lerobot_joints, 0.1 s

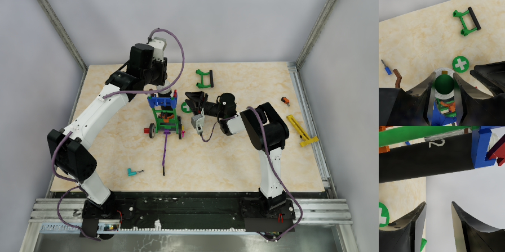R joints 24 120 55 65 -52 -80, 435 -1 140, 26 96 0, 20 -6 98, 36. L joints -28 98 97 -29 -7 -5, 452 88 275, 81 -29 -51, -33 -94 1, 25. Camera -158 -46 946, 49 4 -87, 1 -100 -4
{"right_j1.pos": 24.1, "right_j2.pos": 120.5, "right_j3.pos": 55.0, "right_j4.pos": 64.9, "right_j5.pos": -51.8, "right_j6.pos": -79.5, "right_grip.pos": 41, "left_j1.pos": -28.4, "left_j2.pos": 98.0, "left_j3.pos": 96.7, "left_j4.pos": -29.5, "left_j5.pos": -7.5, "left_j6.pos": -4.9, "left_grip.pos": 29}

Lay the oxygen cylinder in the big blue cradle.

{"right_j1.pos": 24.1, "right_j2.pos": 120.5, "right_j3.pos": 55.0, "right_j4.pos": 64.9, "right_j5.pos": -51.8, "right_j6.pos": -79.5, "right_grip.pos": 42, "left_j1.pos": -28.6, "left_j2.pos": 93.9, "left_j3.pos": 92.4, "left_j4.pos": -28.3, "left_j5.pos": -3.9, "left_j6.pos": -2.7, "left_grip.pos": 15}
